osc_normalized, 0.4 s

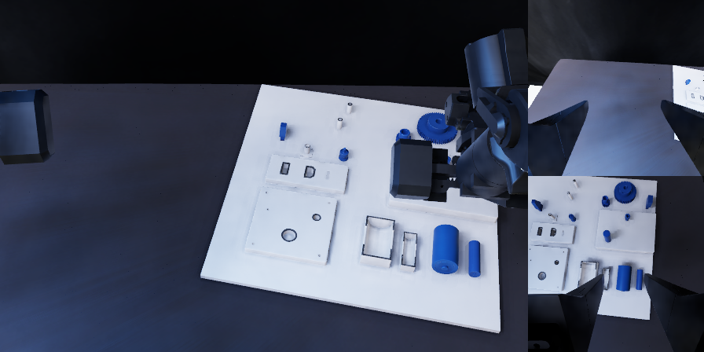R 341 -265 147, 44 -8 -89, -18 -98 -1, 48. L 350 253 290, 77 1 -63, 1 -100 -1, 86. Camera -103 4 723, 64 -5 -76, -8 -100 0

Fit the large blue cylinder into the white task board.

[-0.037, -0.029, -0.416, 0.038, 0.259, -0.131, -0.11, 0.000, 0.000, 0.000, 0.000, 0.000, 0.000, -0.99]
